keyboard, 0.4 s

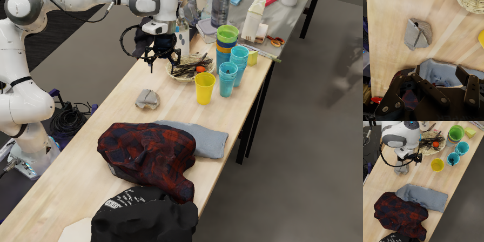R -82 948 1001, -9 92 -39, 100 8 -2, 78. Camera 1118, 0 78 62, 100 0 0

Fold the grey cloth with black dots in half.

> d1 f2 s1 z11
